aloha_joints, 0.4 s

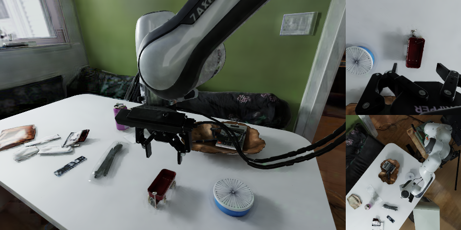R joints 52 38 -24 -98 21 133 77, 571 350 116, -1 2 -100, 86 51 0, 87. Camera 253 569 431, 71 -57 -43, -64 -77 -3
[0.906, 0.667, -0.413, -1.716, 0.364, 2.329, 1.347, 0.99]

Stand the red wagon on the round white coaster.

[0.938, 0.709, -0.431, -1.676, 0.362, 2.326, 1.463, 0.99]
